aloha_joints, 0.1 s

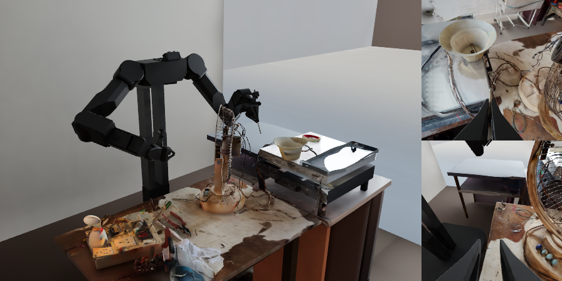R joints -37 54 54 -85 -23 72 -21, 325 -185 222, -18 92 -34, 98 19 1, 24. L joints 25 -28 -15 114 33 11 -73, 490 217 339, 78 -23 -59, -28 -96 -1, 3. Camera 1717 -1164 904, -70 62 -34, 66 75 0
[0.439, -0.495, -0.269, 1.992, 0.572, 0.186, -1.277, 0.03, -0.649, 0.949, 0.936, -1.488, -0.398, 1.255, -0.372, 0.24]

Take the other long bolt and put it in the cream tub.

[0.639, -0.418, -0.321, 1.759, 0.494, 0.241, -1.337, 0.00, -0.688, 0.959, 0.995, -1.486, -0.411, 1.234, -0.386, 0.24]
